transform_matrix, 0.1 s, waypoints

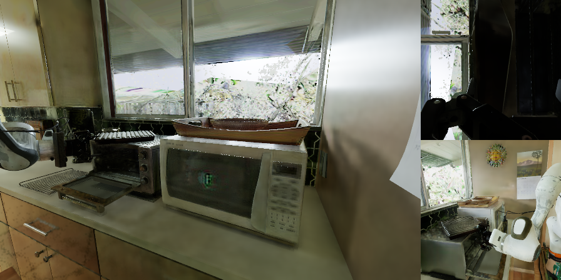R 490 284 241, 95 -29 -5, -4 3 -100, 89. Camera 31 -590 422, 86 47 -18, 48 -88 0
matrix: -0.295 -0.045 0.955 0.490 -0.956 0.025 -0.294 0.284 -0.011 -0.999 -0.050 0.241; gripper: 0.089

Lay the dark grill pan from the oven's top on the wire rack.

matrix: -0.298 0.002 0.955 0.487 -0.955 0.006 -0.298 0.281 -0.006 -1.000 0.000 0.271
